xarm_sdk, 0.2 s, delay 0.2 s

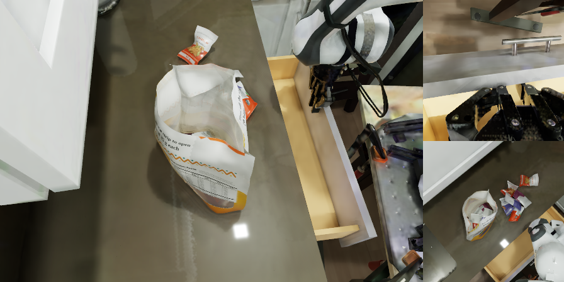R 271 -261 -64, -3 21 -98, -13 97 21, 23. Camera 533 227 630, 3 -45 -89, -100 -7 0
arm.set_servo_cartesian([271.3, -260.5, -64.0, 168.0, -0.3, -172.6])
arm.set_gripper_position(222)

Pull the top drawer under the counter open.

arm.set_servo_cartesian([255.9, -264.7, -58.1, 169.5, -0.2, -170.5])
arm.set_gripper_position(217)
